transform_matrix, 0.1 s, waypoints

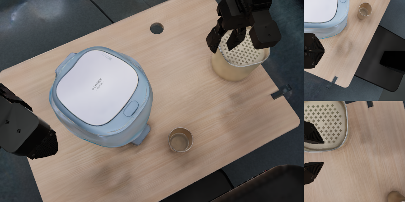R 420 -324 150, -2 3 -100, 25 97 2, 40. L 318 163 324, -21 -11 -97, -45 89 0, 0. Camera 157 30 835, 29 -15 -95, -45 -89 0
right matrix: -0.967 0.255 -0.024 0.420 0.254 0.967 0.028 -0.324 0.030 0.021 -0.999 0.150; gripper: 0.040
left matrix: -0.869 -0.448 -0.212 0.318 -0.434 0.894 -0.110 0.163 0.239 -0.004 -0.971 0.324; gripper: 0.000

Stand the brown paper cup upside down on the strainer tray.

right matrix: -0.868 0.488 -0.093 0.415 0.450 0.852 0.269 -0.270 0.210 0.192 -0.959 0.187
left matrix: -0.864 -0.455 -0.216 0.318 -0.441 0.891 -0.112 0.163 0.243 -0.002 -0.970 0.325
